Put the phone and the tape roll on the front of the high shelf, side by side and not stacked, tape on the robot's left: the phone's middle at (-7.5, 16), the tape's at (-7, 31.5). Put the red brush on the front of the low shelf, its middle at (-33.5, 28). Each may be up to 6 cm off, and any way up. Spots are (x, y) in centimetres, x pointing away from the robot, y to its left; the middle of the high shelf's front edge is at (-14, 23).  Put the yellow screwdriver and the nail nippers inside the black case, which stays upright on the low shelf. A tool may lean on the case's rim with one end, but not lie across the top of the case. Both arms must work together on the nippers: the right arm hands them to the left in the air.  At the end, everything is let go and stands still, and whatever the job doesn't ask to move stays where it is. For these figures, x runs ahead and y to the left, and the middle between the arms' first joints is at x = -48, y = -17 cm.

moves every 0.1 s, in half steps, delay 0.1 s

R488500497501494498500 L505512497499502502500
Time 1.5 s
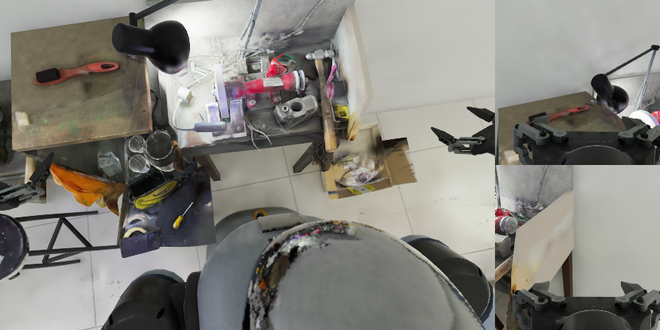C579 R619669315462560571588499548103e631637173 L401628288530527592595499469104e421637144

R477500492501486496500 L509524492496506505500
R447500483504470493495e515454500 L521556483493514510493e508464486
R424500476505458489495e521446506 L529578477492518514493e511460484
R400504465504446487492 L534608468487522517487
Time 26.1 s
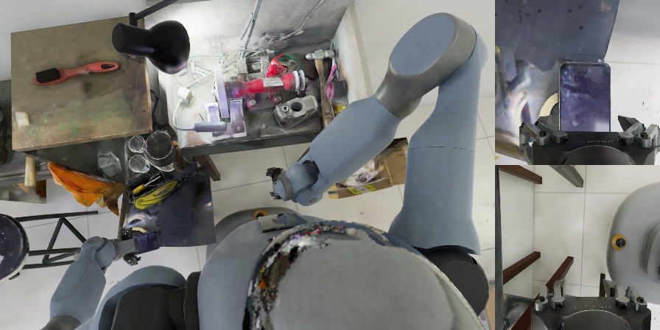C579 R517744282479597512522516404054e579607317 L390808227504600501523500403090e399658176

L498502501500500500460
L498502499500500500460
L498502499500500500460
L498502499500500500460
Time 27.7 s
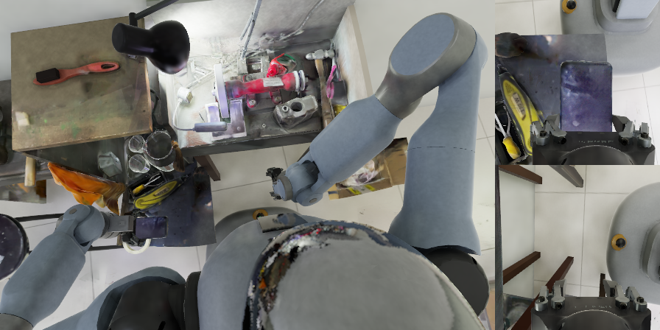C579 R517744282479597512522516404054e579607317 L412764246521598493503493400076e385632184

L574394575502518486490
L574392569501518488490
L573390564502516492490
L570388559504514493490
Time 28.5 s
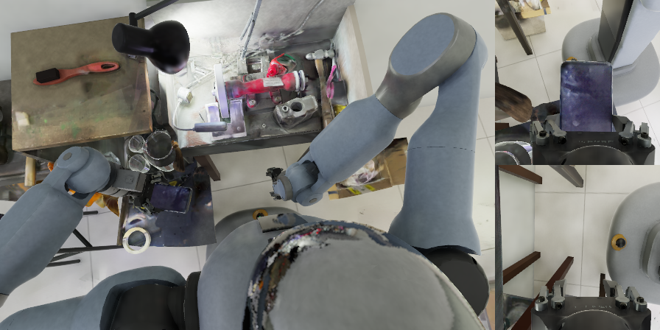C579 R517744282479597512522516404054e579607317 L440720268531594488482493402076e378621201

L567378529508510502490
L565376529509508505490
L562372522510506507490
L560370517510504509490
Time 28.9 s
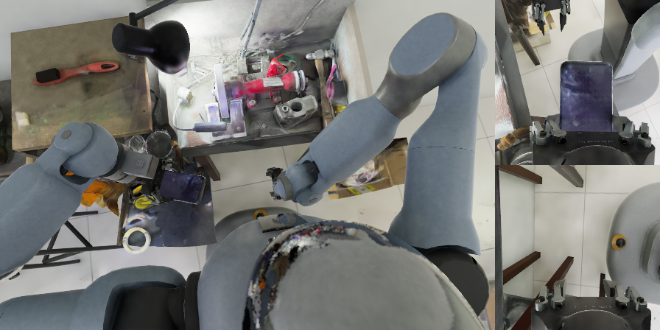C579 R517744282479597512522516404054e579607317 L453695274528595490478497403076e377610211

L558372516512504510490
L555374518512504510490
L539386524510502509490
L522396531509498511490
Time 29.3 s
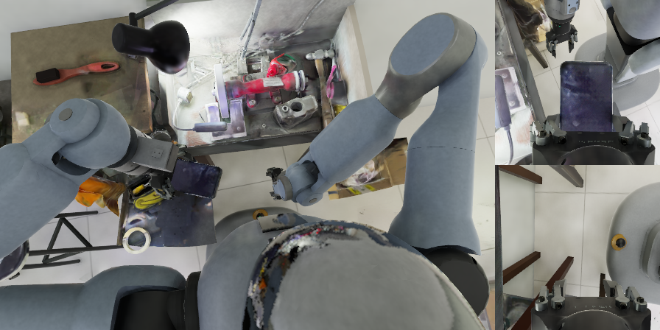C579 R517744282479597512522516404054e579607317 L465670276522597495476500403076e380594220

L498412543508490509490e530416502
L480424548508488509490e530424488
L452442559506482508490
L436456563505480505490
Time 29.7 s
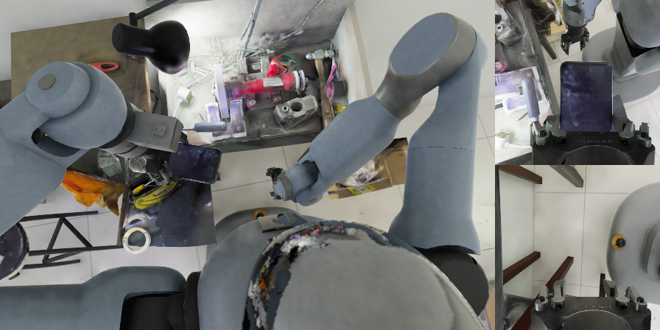C579 R517744282479597512522516404054e579607317 L464654283516599500481503402076e385579222

L409476570501476504490
L393488576501472504490e511476484
L382498579499470504490e516468488
L375496581500470506490
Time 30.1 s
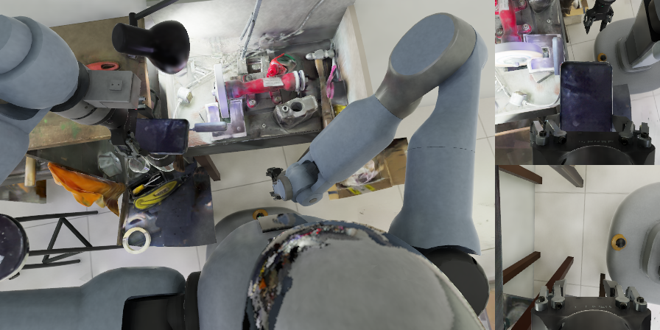C579 R517744282479597512522516404054e579607317 L446651296511599502497502400076e387576221

L386498574501472504490
L401500563499474504490
L430500542499482504490e525460513
L452500530499488502490e529454508
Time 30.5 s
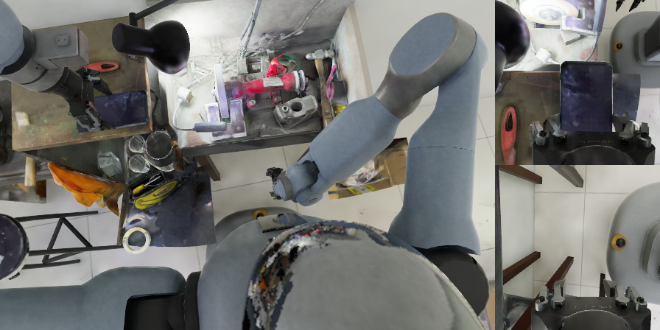C579 R517744282479597512522516404054e579607317 L426652309508600502514501401076e389572222

L475494514
L490494507
L499494504
L499496504
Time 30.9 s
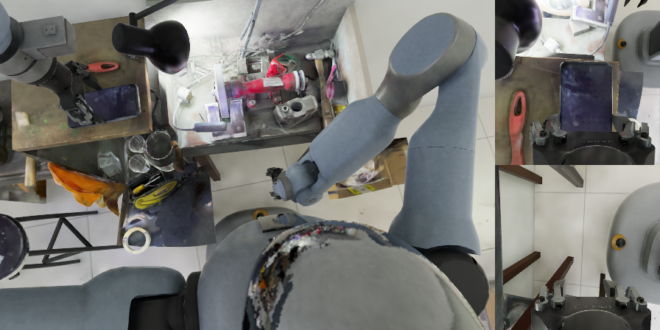C579 R517744282479597512522516404054e579607317 L421652312507600502518501402076e392567224

L497496503
L499496502
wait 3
L499508502
L499516504
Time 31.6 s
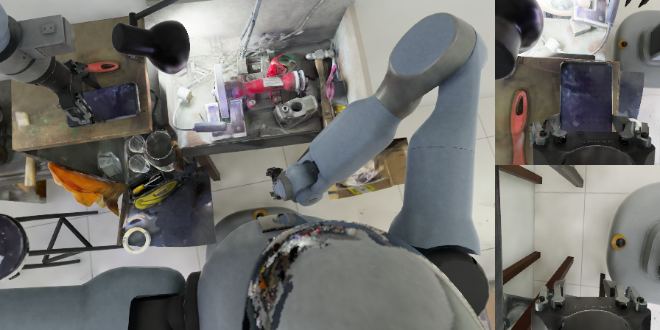C579 R517744282479597512522516404054e579607317 L421651312507600503518502402076e392567224

L499530502e515480506
L500538500e521474508
L499532498
L501526498
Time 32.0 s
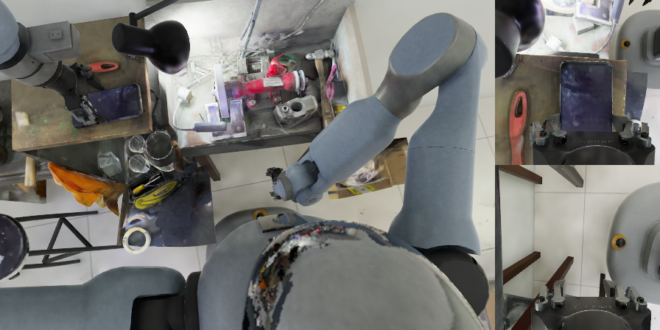C579 R517744282479597512522516404054e579607317 L421656313507600503519502402076e394564225

L501518496498502499514
L501512496498502499511e522474504
L501506496500500500509e522472502
L497502497
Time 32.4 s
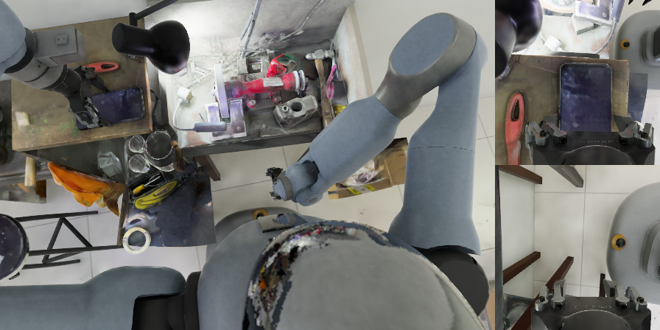C579 R517744282479597512522516404054e579607317 L421659314507600503518502402085e395563226

L500504494
L502504494
L501504496
hold
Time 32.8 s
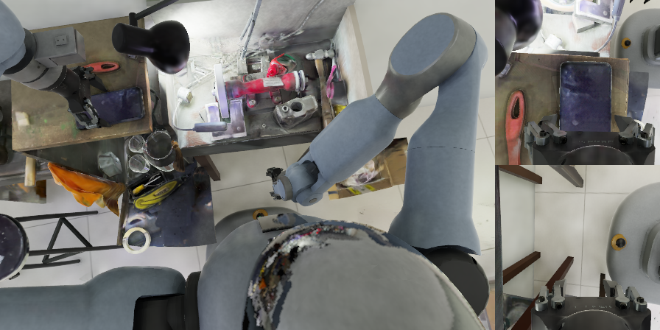C579 R517744282479597512522516404054e579607317 L421659313507600503518502402086e396561225

hold
hold
hold
L500488500
L499476502
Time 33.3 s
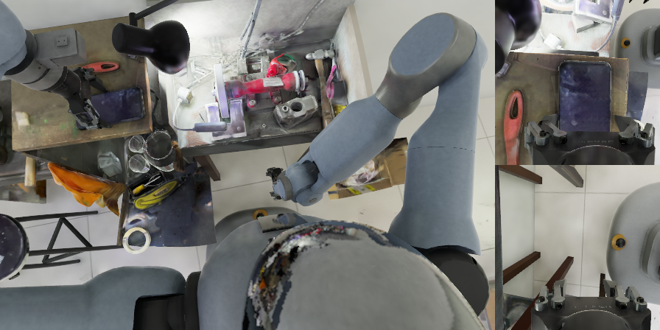C579 R517744282479597512522516404054e579607317 L421659313507600503518502402086e397561225

L496450505e524470496
L495430509e533462493
L465444534502498501485
L440472556501496498485
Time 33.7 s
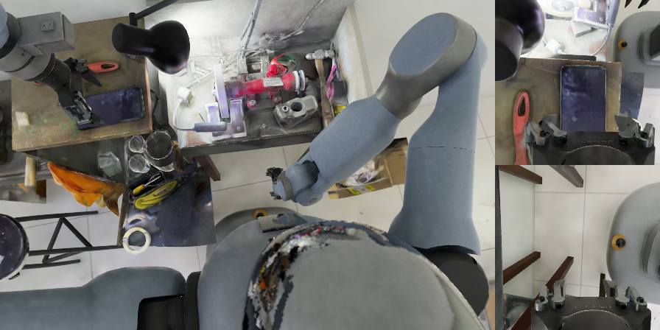C579 R517744282479597512522516404054e579607317 L421650314507600503517501402084e401556226

L418498577501494496468
L410506589503494497476e511510580
L415510580501492496471e516510577
L425508568501492498483
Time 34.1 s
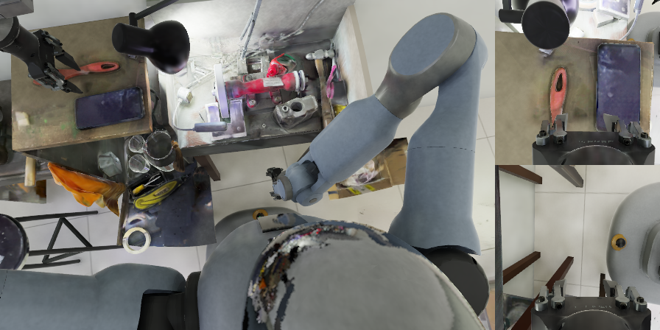C579 R517744282479597512522516404054e579607317 L407649328510599503519501402051e402558237

L446506545502494501485
L467502530502498501492
L487496517e512496518
L494498507e511494512
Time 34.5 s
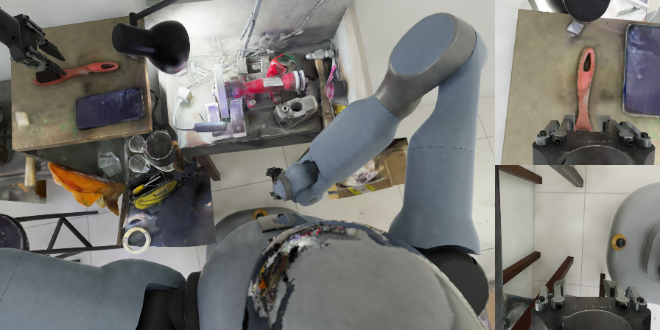C579 R517744282479597512522516404054e579607317 L398650336511599504522501402033e403560246

L495498503
L496498501
L498498501
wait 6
L502516501
L504532501499504502500
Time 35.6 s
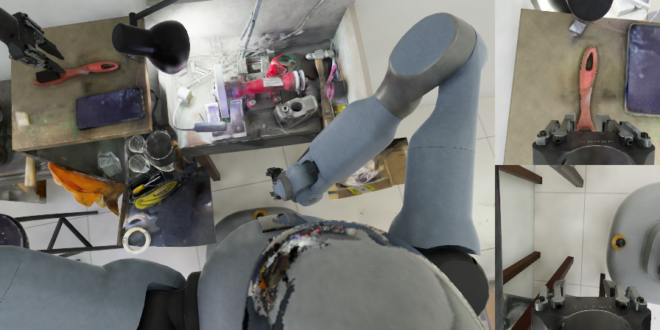C579 R517744282479597512522516404054e579607317 L397650336511599504522502402033e405559247

L509546496498506501500
L512548495498506501500
L507530496498504501468e513494512
L505514495498502499468e518488511
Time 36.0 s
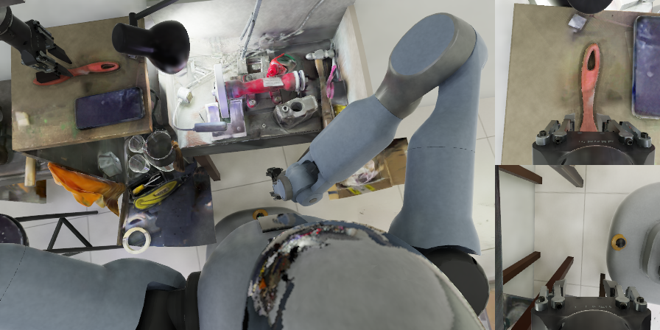C579 R517744282479597512522516404054e579607317 L398657337509599504519502402027e404560248

L501504496498500501479
L501504496498500499485
L503504497498500499485
L502504499500500500485
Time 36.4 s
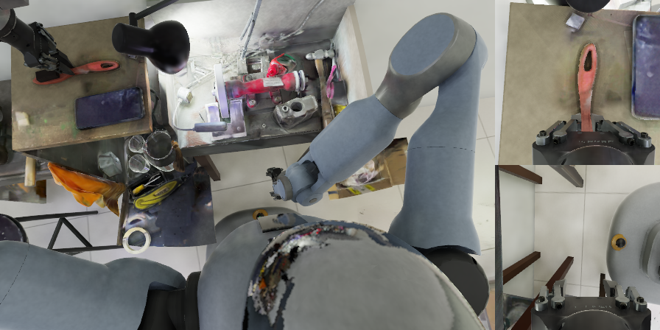C579 R517744282479597512522516404054e579607317 L398658337509599504519502402016e406558249

L501504498
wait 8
L500490494
L498476487
L493450467
L491432452
L495450413505502504490e502462399
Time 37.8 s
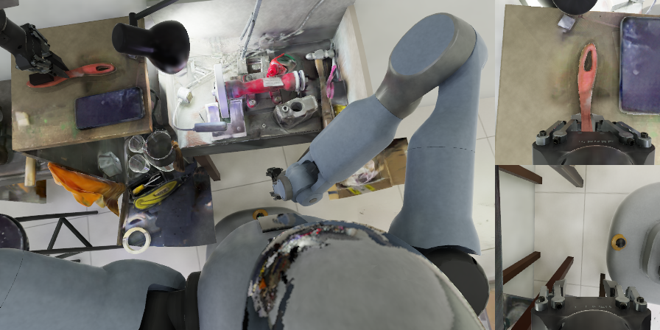C579 R517744282479597512522516404054e579607317 L397652331509600503519501402016e406556242

L502474382507504504490e499466365
L509492357505506504490
L513496358505506504490
L517506368506508502490
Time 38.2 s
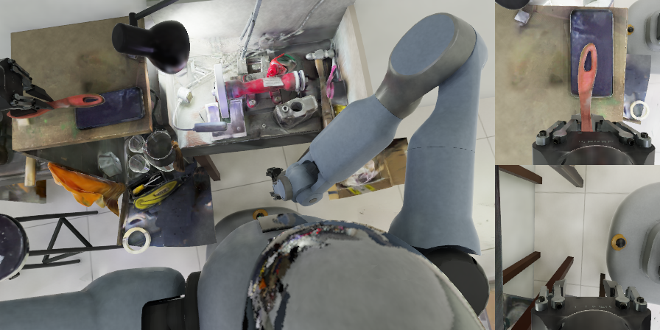C579 R517744282479597512522516404054e579607317 L396647308506600507517506402016e406552217

L517518376504508501490
L517540388501508502490e528504394
L518552399501508502490e535502412
L519572410499508502490
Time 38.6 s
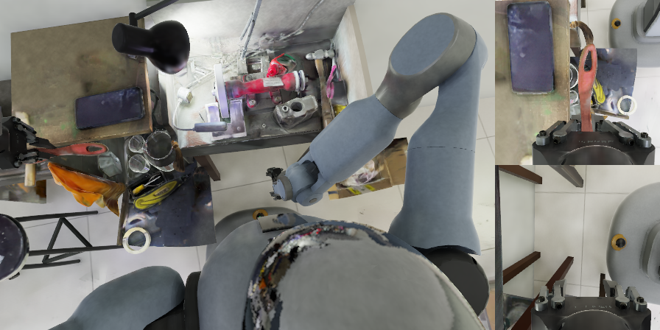C579 R517744282479597512522516404054e579607317 L398653284504600509512508401016e408553193

L520588422498510499490
L525608432496512499490
L527620443494510498490
L528628446492510498490
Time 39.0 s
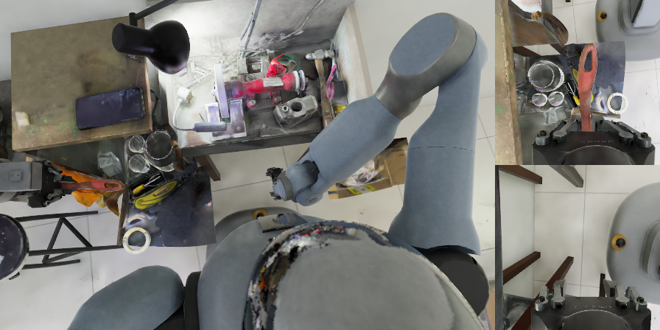C579 R517744282479597512522516404054e579607317 L401673269504600507505507400016e409556185

L525630449492512500490
L522630450494512498490
L522630452494512498490
L514632456494510498490
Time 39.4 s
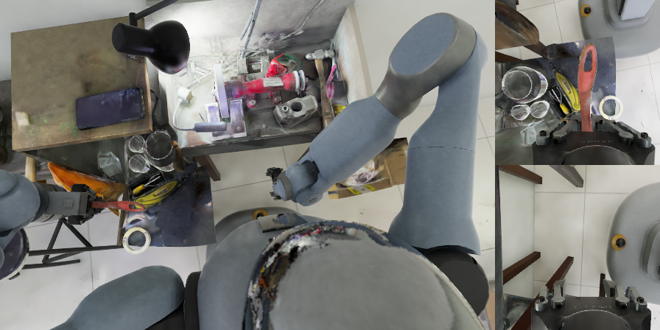C579 R517744282479597512522516404054e579607317 L405699260504600503496503400016e400563192

L511632462494512498490
L502632465496512499490e439576562
L496632470496512499490e444588557
L487636471496512501490
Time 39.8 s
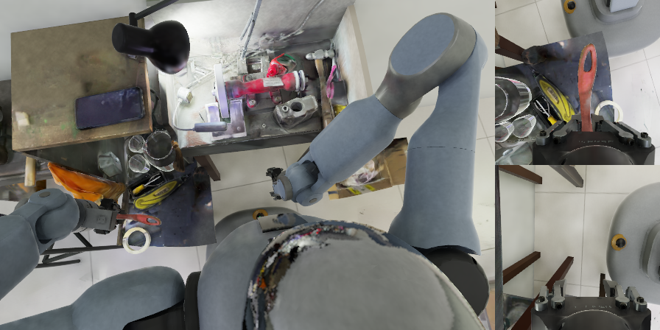C579 R517744282479597512522516404054e579607317 L408726253505600500486501401016e387578202

L483636479498512501490
L478636483498512501490
L475638487498512499490
L470640489500514500490
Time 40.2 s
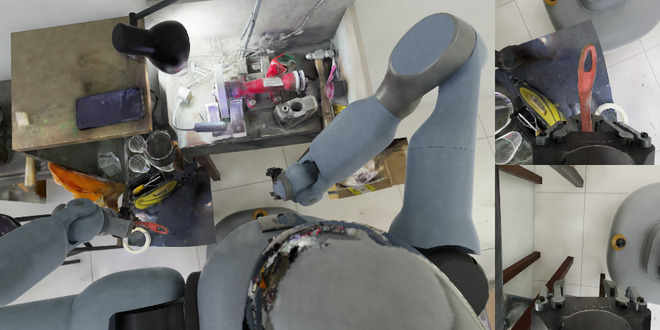C579 R517744282479597512522516404054e579607317 L407754248506600498475500403016e379603207

L465640492501514502490
L465640490499512502490
L465640490500512500490
L465624492499512502490e532624476
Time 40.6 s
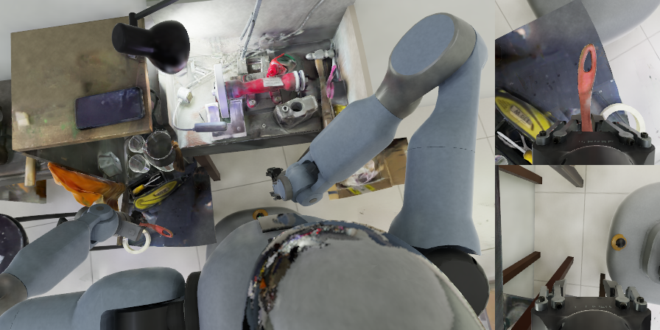C579 R517744282479597512522516404054e579607317 L404783247507600498464501407016e379630205

L464610496499510504490e538610477
L471576494499504502490
L473548494
L476518506
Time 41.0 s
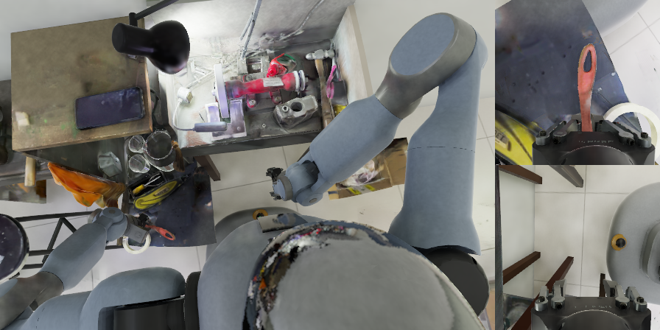C579 R517744282479597512522516404054e579607317 L401802245507600497457501410016e385649202

L489506503
L491500504
L491500504
L493498504
L493498504
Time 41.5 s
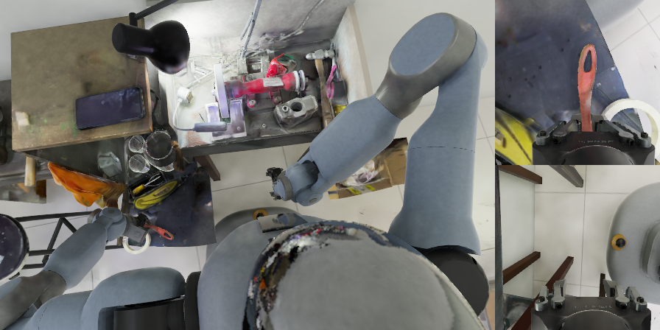C579 R517744282479597512522516404054e579607317 L400804245507600497458500409016e385651202

L495500503
L496500501
hold
hold
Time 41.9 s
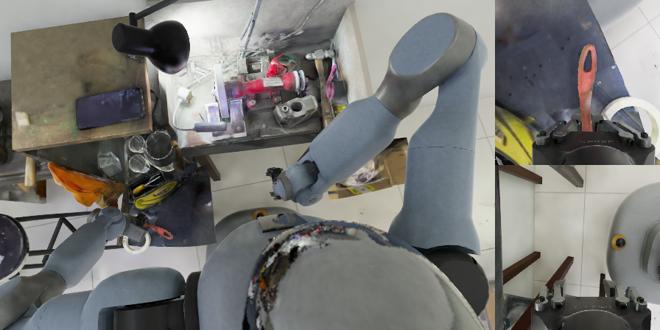C579 R517744282479597512522516404054e579607317 L399804246506600498458501409016e386651202

hold
L498508501500502500490
L498516501
L501528502
L499534502500502500490
L497530503
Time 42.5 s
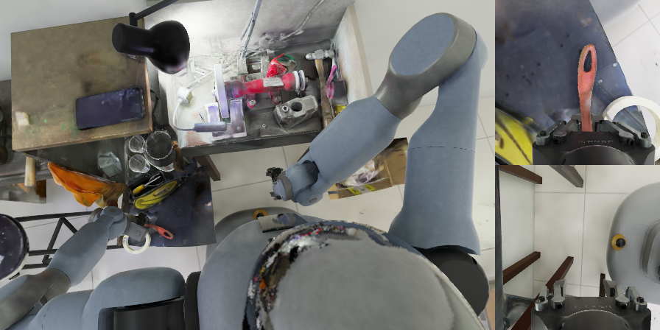C579 R517744282479597512522516404054e579607317 L399808246506600498456501410016e387654203

L496524501
L499514502500500500514
L502506501500500500514
L502502501500500500512
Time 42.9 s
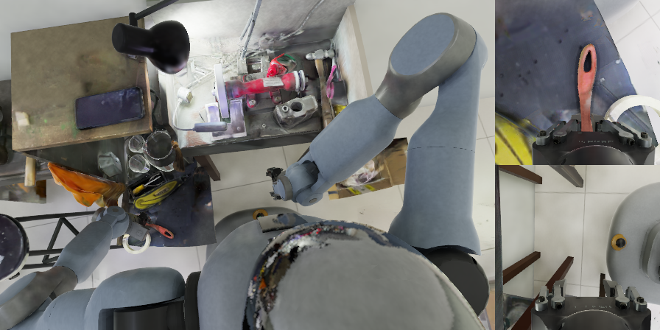C579 R517744282479597512522516404054e579607317 L398811246506600497456500410020e389658204

hold
hold
hold
L500486500
L500472500
